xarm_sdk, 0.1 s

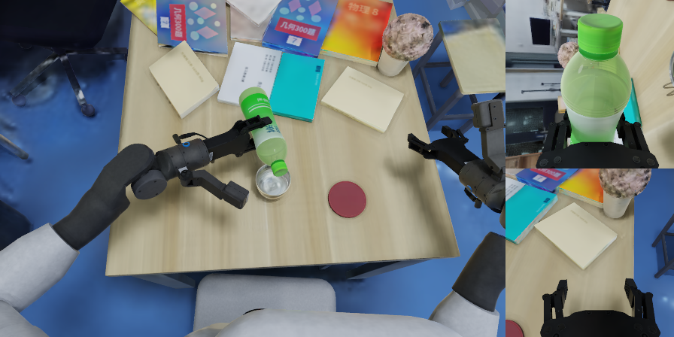R 471 -334 143, 81 20 -55, 26 -97 2, 72. L 459 28 164, 49 -83 -25, -22 16 -96, 51. Camera 105 41 831, 37 1 -93, 3 -100 0
right.set_servo_cartesian([471.5, -333.7, 143.1, 177.8, -56.4, 16.6])
right.set_gripper_position(850)
left.set_servo_cartesian([459.1, 28.1, 164.0, -104.7, -6.3, -147.8])
left.set_gripper_position(597)

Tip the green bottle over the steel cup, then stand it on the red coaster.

left.set_servo_cartesian([460.4, 27.8, 163.5, -105.5, -5.1, -148.6])
left.set_gripper_position(125)
